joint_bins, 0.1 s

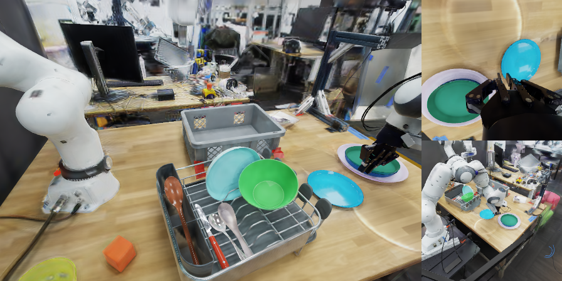R joints -32 36 17 -119 9 151 -16, 555 -100 73, 1 25 -97, 18 95 25, 20. Camera 186 576 545, 80 -23 -56, -27 -96 2

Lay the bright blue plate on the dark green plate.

122 129 133 126 133 128 122 58
